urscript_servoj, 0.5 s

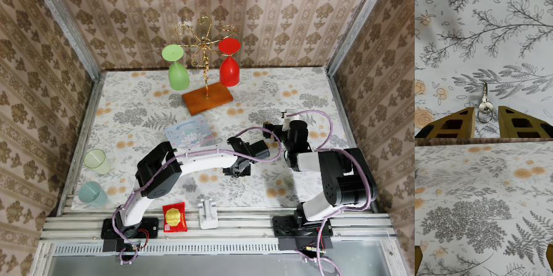R joints 4 89 24 39 1 3, 387 -271 75, 90 6 -44, 5 -100 -4, 100. L joints -69 122 95 -56 -13 -61, 204 -76 39, 24 0 -97, -7 -100 -1, 17. Camera -165 6 938, 49 2 -87, -1 -100 -3
servoj([0.0704, 1.5465, 0.4142, 0.6880, 0.0224, 0.0593]) # right
rq_move(1) # right
servoj([-1.2096, 2.1343, 1.6546, -0.9857, -0.2223, -1.0692]) # left
rq_move(213) # left

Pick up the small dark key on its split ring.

servoj([-1.1778, 2.1661, 1.6020, -0.8832, -0.2211, -1.0260]) # left
rq_move(214) # left
